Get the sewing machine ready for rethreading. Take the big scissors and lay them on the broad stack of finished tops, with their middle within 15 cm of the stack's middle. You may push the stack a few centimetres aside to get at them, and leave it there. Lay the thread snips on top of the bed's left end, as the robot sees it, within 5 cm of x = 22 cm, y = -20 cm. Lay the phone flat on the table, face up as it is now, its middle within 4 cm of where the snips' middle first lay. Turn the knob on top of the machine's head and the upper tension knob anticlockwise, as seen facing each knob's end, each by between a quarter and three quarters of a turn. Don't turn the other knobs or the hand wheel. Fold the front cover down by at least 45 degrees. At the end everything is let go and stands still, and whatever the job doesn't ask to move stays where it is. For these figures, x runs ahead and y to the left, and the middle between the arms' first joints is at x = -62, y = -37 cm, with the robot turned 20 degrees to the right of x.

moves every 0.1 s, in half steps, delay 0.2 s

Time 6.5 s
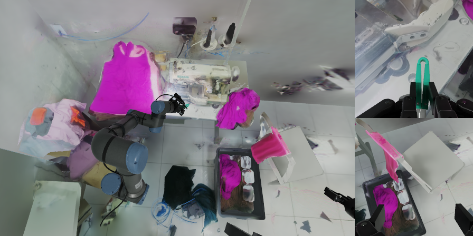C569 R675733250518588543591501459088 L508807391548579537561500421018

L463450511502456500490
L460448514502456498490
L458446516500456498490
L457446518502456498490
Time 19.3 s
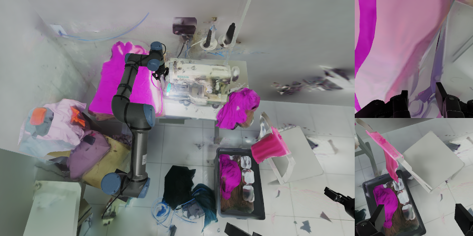C569 R675733250518588543591501459088 L469822455505598481587505548036

L488506500
L488504500
L488504500
L496506501
L504506501
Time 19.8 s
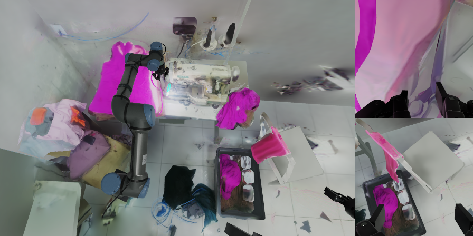C569 R675733250518588543591501459088 L469822455505598481587505548036

L512508500
L516508501498500500500
L518508499
L516504499
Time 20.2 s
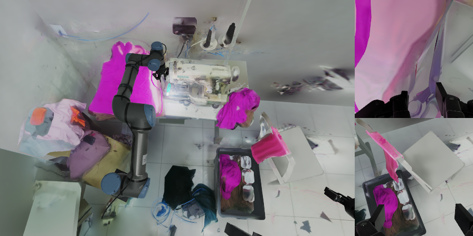C569 R675733250518588543591501459088 L471822455505598481587505549036

L516506497498500502500
L512504500
L508508501
L506510499
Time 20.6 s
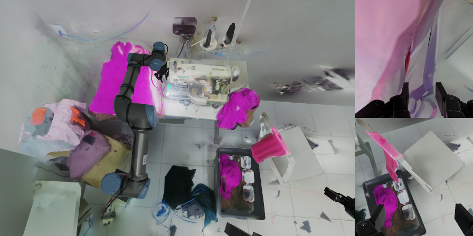C569 R675733250518588543591501459088 L473823455504598480587506549036

L504512499
L504512499
L504512499
L504510499
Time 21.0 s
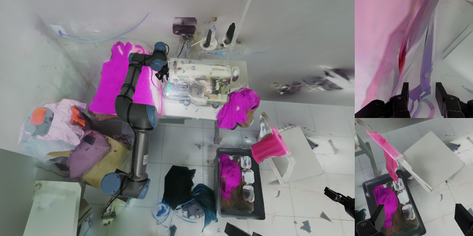C569 R675733250518588543591501459088 L474824455503598480587507549036

L504510499
L502510500
L502510500
L502510498
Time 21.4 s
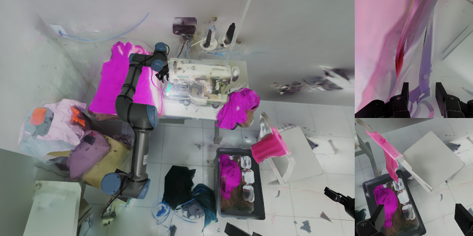C569 R675733250518588543591501459088 L475825455503598480587507549036

L504510497
L504510499
L504508499
L502508500
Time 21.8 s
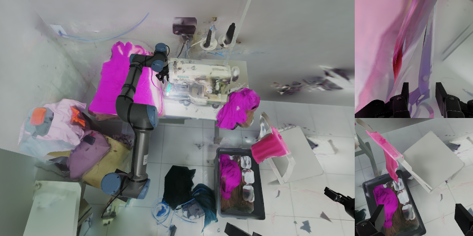C569 R675733250518588543591501459088 L475826455503598480587507549036

L502508500
L502508500
L502508500
L502506500
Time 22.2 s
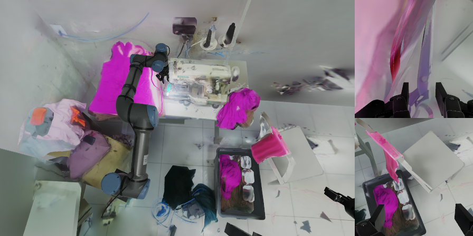C569 R675733250518588543591501459088 L476827455503598480587507549036

L502504500
hold
hold
hold
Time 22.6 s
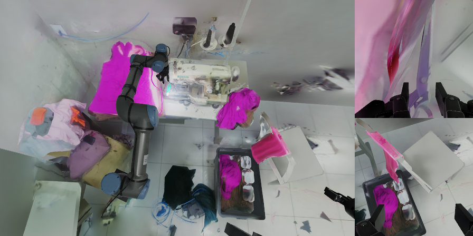C569 R675733250518588543591501459088 L476828455503598480587507549036

hold
L500502500
L502504500
L502506500
L504506499
L502506498
L502506498
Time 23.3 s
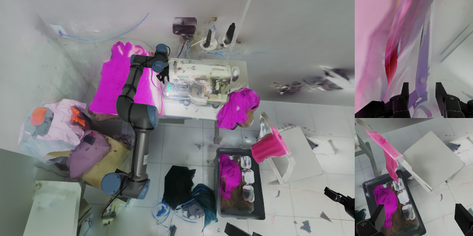C569 R675733250518588543591501459088 L476828455503598480587507549036

L502506498498502500500
L502504500
L504504499
L502504500
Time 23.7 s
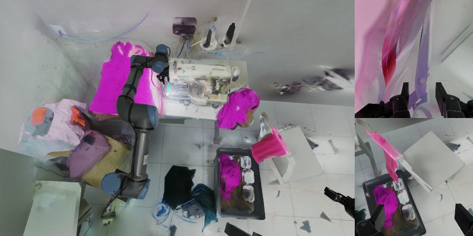C569 R675733250518588543591501459088 L477829455503598479587507548036

L502506500
L500506500
L500506498
L500506498
